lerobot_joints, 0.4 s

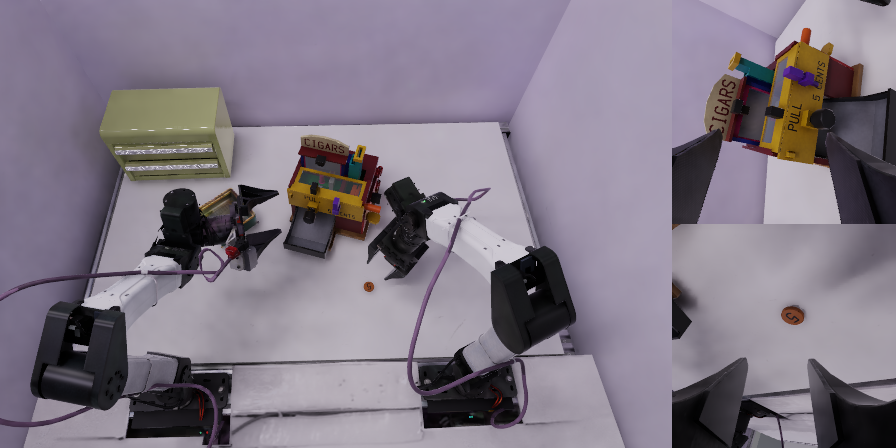R joints 24 90 61 -50 -9 67, 246 -134 84, 11 21 -97, -66 -71 -22, 50. L joints -12 77 36 27 66 73, 313 97 213, 19 -98 -10, -51 -1 -86, 86. Camera -156 -6 958, 51 -3 -86, -4 -100 1
{"right_j1.pos": 23.7, "right_j2.pos": 90.1, "right_j3.pos": 60.8, "right_j4.pos": -50.2, "right_j5.pos": -8.5, "right_j6.pos": 67.3, "right_grip.pos": 58, "left_j1.pos": -12.1, "left_j2.pos": 76.5, "left_j3.pos": 35.8, "left_j4.pos": 26.6, "left_j5.pos": 65.8, "left_j6.pos": 73.0, "left_grip.pos": 100}

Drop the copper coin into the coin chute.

{"right_j1.pos": 30.5, "right_j2.pos": 97.3, "right_j3.pos": 69.2, "right_j4.pos": -59.4, "right_j5.pos": -1.0, "right_j6.pos": 74.7, "right_grip.pos": 58, "left_j1.pos": -12.1, "left_j2.pos": 76.5, "left_j3.pos": 35.8, "left_j4.pos": 26.6, "left_j5.pos": 65.8, "left_j6.pos": 73.0, "left_grip.pos": 100}
